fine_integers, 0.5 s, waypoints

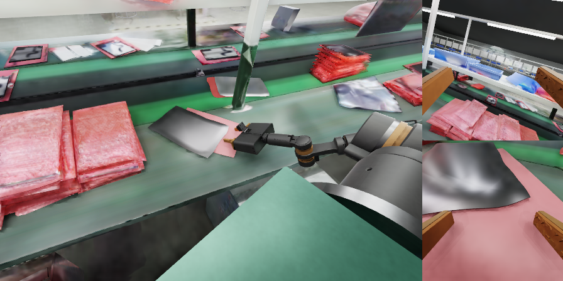R 431 -497 25, 85 17 -50, 20 -98 1, 72. L 226 493 651, 96 -2 28, -10 -95 30, 72. Base. Head -41 50. Camera 90 -41 613, 47 -47 -75, -65 -76 6
43063,-49737,2462,-26253,-2667,-15263,7200,22569,49345,65061,17173,2581,22915,7200,0,0,0,-7133,8724

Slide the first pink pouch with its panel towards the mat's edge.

43079,-49781,1975,-26157,-2570,-15300,7200,22611,49360,65037,17185,2589,22889,7200,-4,1,-4,-7136,8716
